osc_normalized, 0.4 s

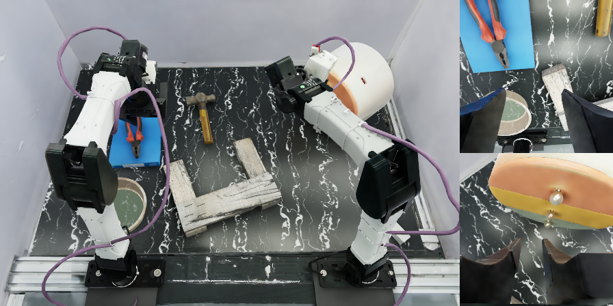R 441 -184 215, 71 -52 -48, -60 -80 -3, 30. L 379 259 181, 32 -3 -95, -1 -100 3, 72. Camera -172 33 944, 50 0 -86, 1 -100 0

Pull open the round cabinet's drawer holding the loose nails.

[0.012, -0.022, 0.008, -0.009, -0.005, 0.004, 0.35, 0.104, 0.289, 0.017, 0.003, 0.021, 0.211, -0.57]
